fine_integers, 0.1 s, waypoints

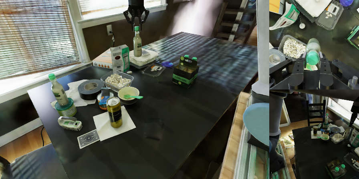R 664 -147 339, 0 -1 -100, -88 -48 0, 24. Camera 192 498 526, 50 -63 -60, -80 -59 -4
66391,-14746,33855,27025,-15951,101,2396

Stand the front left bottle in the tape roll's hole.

78182,-785,29168,29566,-10571,-35,0
